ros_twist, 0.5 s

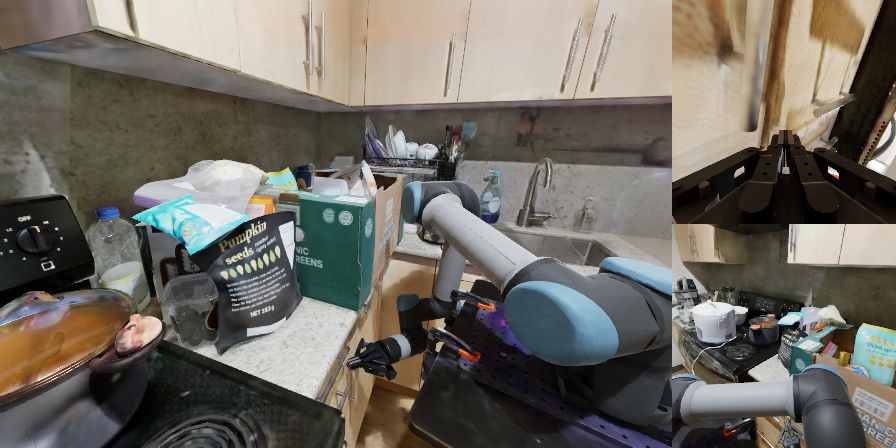R 493 28 270, 44 88 15, -87 46 -17, 1. Camera 220 575 885, 50 -81 -31, -85 -53 1

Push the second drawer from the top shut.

twist: {linear: {x: 0.006, y: 0.001, z: 0.000}, angular: {x: 0.00, y: 0.00, z: 0.00}}
gripper: {position: 0.000}
